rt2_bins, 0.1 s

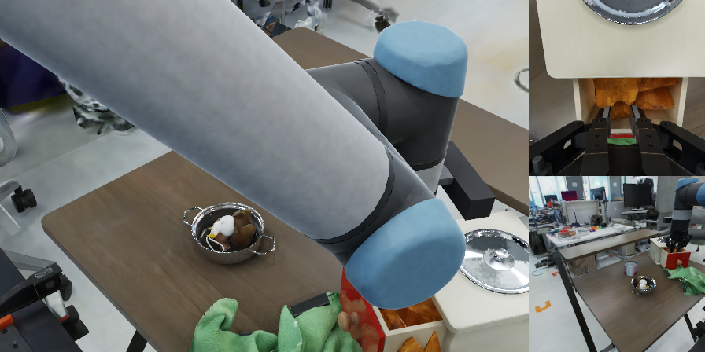R 626 -95 96, -1 0 -100, -46 -89 0, 21. Camera 234 -366 634, 50 59 -64, 77 -64 0

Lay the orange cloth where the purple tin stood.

0 128 128 128 128 128 128 254
